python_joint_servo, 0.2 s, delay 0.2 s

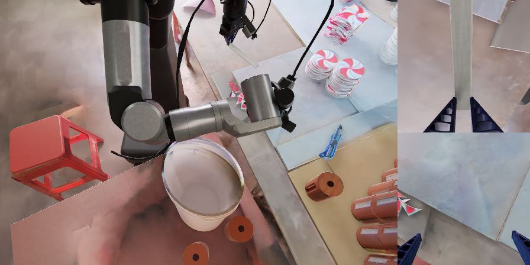R joints -10 -56 8 -103 -74 64 -131, 376 -273 165, 34 47 -82, 81 -59 0, 103. L joints -41 43 -62 -116 46 89 61, 238 125 99, 1 -2 -100, -72 -70 1, 18. Camera 186 -665 850, -7 42 -91, 100 6 -5
right.servo_j([-0.178, -0.969, 0.144, -1.797, -1.294, 1.126, -2.280])
right.gripper.move(0.103)
left.servo_j([-0.721, 0.754, -1.077, -2.025, 0.810, 1.555, 1.057])
left.gripper.move(0.018)

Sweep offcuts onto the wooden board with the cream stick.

right.servo_j([-0.198, -0.948, 0.228, -1.877, -1.226, 1.156, -2.279])
left.servo_j([-0.619, 0.852, -1.059, -2.066, 0.768, 1.492, 0.997])
left.gripper.move(0.000)
